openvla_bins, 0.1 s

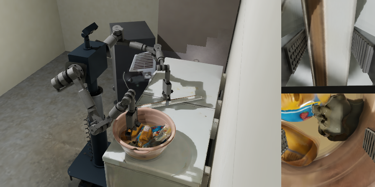R -52 263 1588, 0 82 58, -33 55 -77, 81. L 210 72 2079, 1 83 56, 27 54 -80, 49. Camera 1269, 0 -83 -56

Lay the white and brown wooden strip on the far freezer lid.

128 128 128 128 128 128 255 128 128 128 128 128 127 22
